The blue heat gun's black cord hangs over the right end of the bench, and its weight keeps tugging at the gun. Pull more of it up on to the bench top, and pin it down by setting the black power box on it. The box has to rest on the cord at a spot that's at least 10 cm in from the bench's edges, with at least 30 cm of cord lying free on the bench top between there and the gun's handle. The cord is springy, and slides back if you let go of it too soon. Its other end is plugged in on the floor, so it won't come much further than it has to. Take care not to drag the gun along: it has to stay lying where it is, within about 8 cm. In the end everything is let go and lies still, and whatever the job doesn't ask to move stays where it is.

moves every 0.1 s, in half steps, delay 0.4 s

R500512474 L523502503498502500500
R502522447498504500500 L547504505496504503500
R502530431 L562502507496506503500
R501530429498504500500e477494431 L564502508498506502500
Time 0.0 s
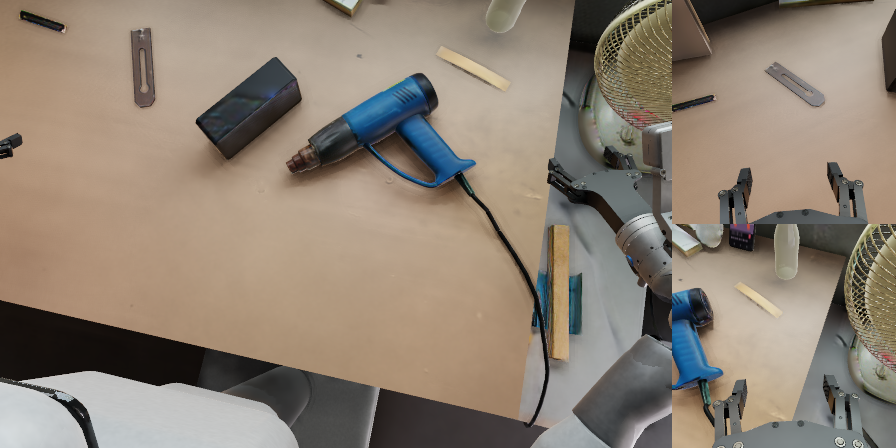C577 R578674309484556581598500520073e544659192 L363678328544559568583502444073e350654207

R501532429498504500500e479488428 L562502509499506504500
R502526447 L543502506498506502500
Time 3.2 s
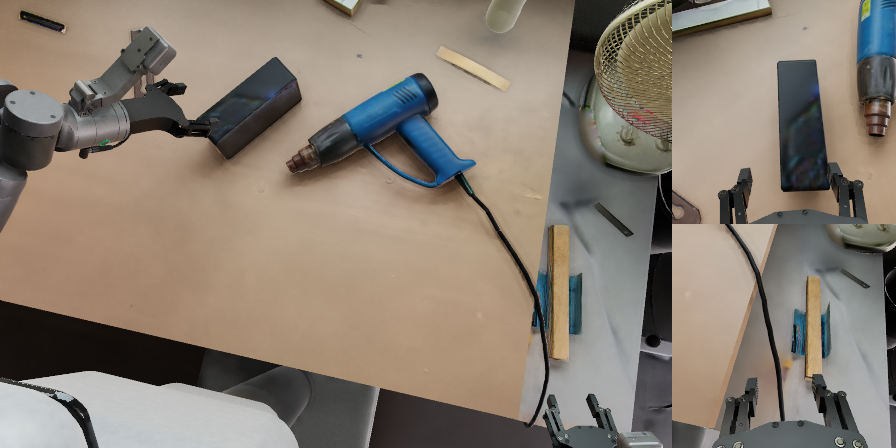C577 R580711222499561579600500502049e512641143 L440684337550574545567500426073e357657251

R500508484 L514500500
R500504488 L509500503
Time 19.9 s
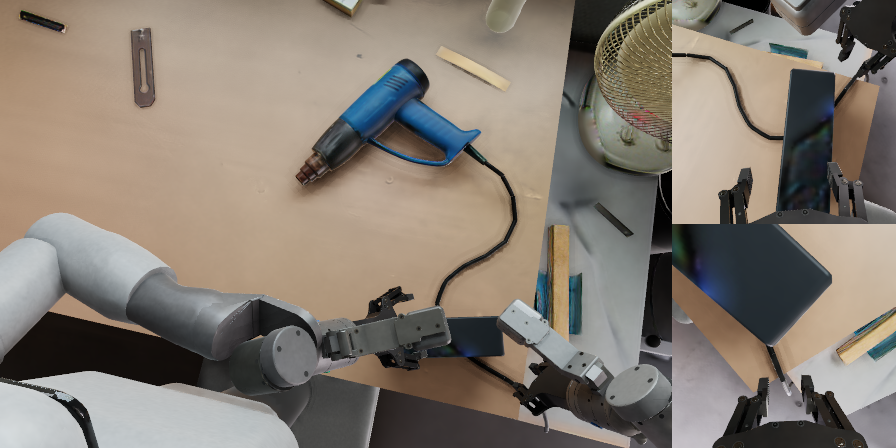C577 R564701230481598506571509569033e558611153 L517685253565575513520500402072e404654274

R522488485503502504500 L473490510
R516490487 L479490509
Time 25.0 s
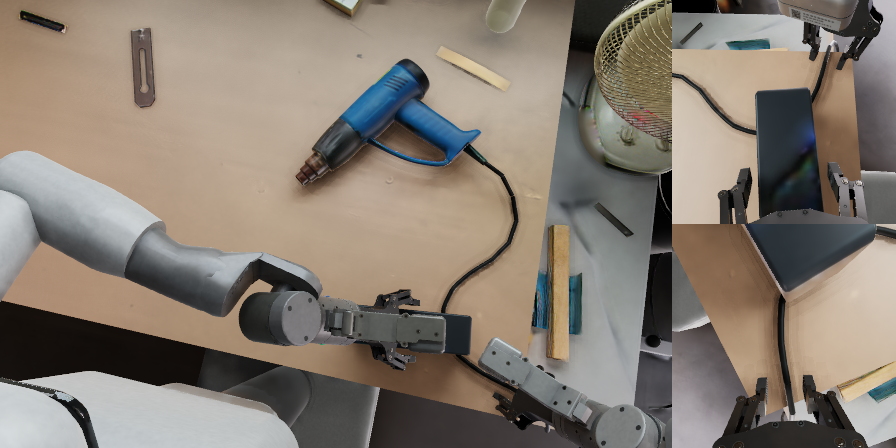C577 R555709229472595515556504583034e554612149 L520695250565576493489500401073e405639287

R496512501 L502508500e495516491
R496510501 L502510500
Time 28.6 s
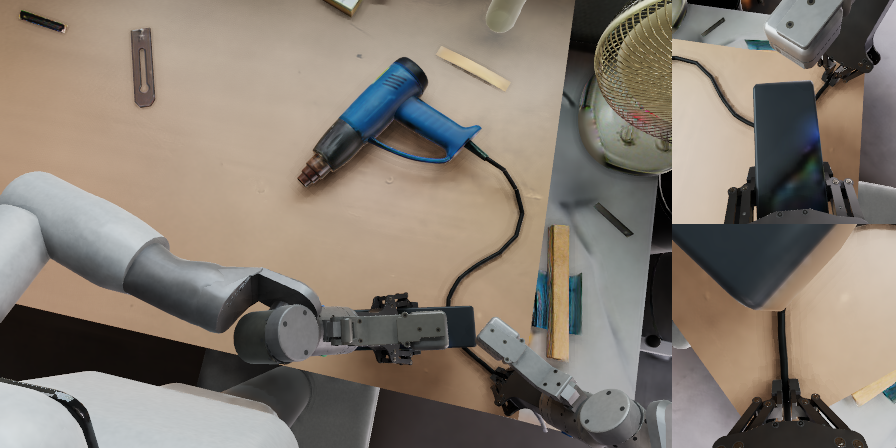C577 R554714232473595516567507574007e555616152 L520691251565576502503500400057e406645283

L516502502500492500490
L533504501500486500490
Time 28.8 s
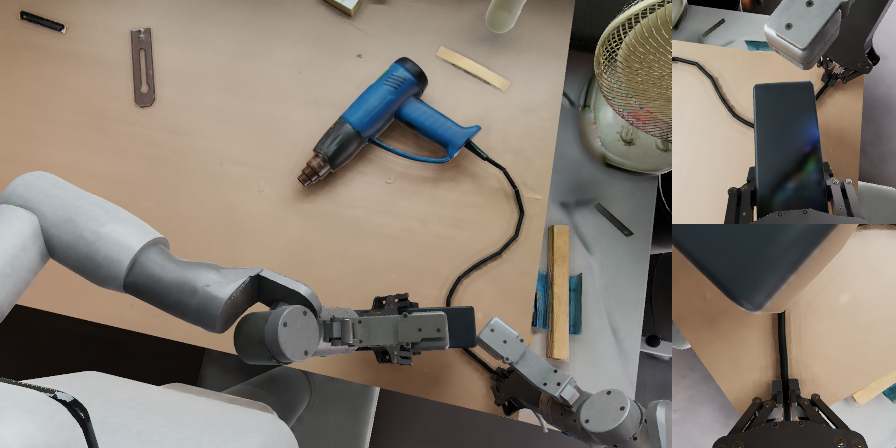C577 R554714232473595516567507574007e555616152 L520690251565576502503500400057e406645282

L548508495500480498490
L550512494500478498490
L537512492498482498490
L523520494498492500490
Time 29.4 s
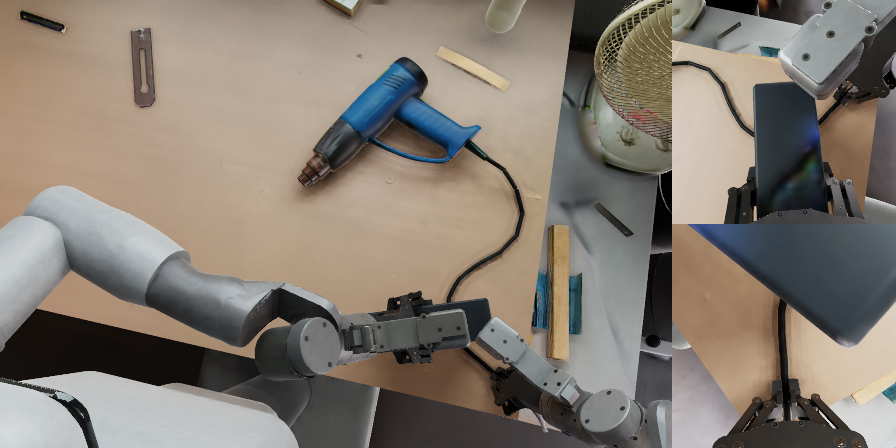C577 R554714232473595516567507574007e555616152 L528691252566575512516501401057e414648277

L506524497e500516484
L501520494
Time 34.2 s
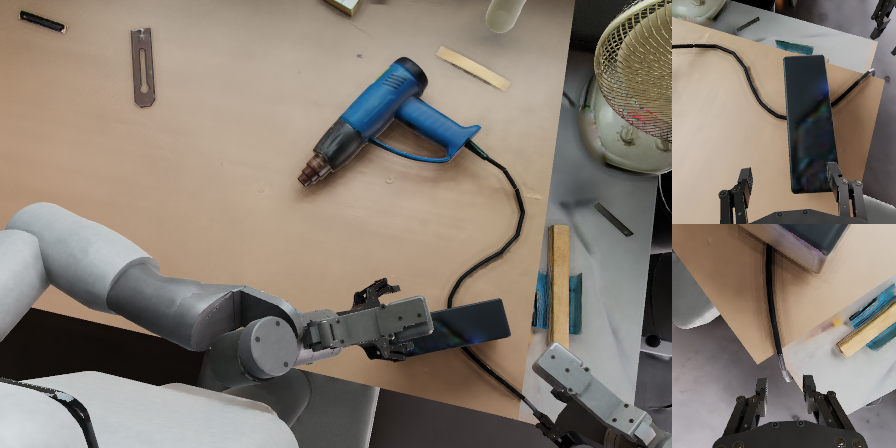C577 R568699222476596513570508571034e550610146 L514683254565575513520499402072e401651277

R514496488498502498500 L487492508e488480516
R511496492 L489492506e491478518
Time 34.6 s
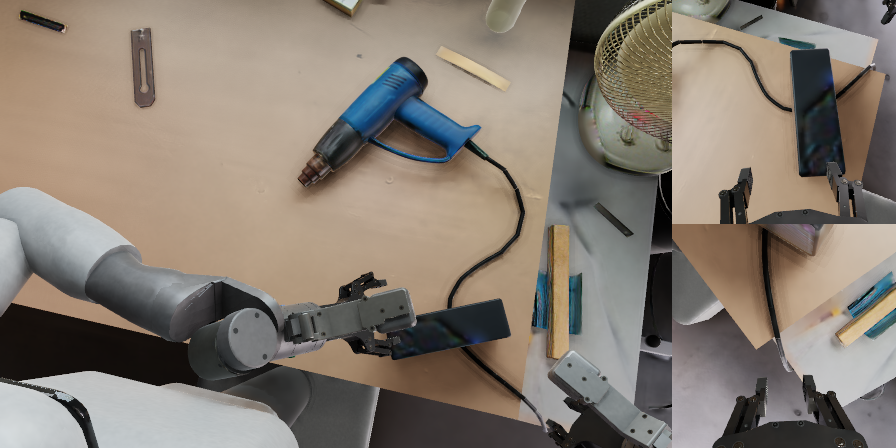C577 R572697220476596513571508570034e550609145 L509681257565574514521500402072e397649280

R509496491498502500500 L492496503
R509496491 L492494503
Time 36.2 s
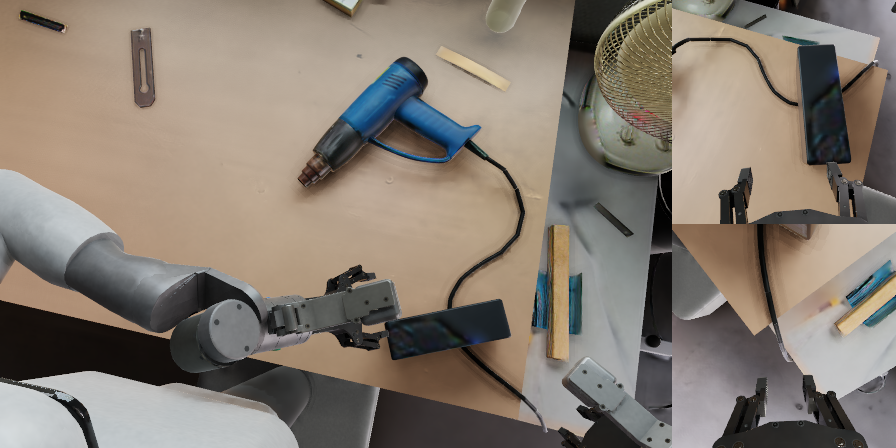C577 R575695218477597512572509569034e550608145 L506679259565574514521500402072e394644284

hold
hold
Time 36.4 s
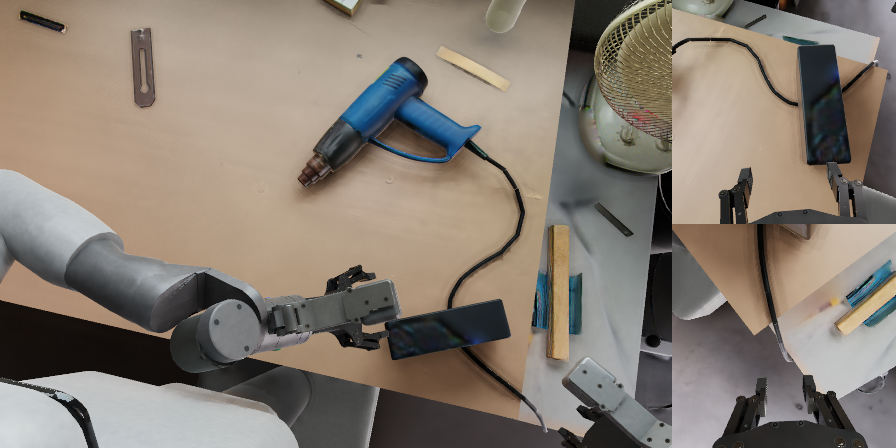C577 R575695218477597512572509569034e550608145 L506679259565574514521500402072e394644284

done
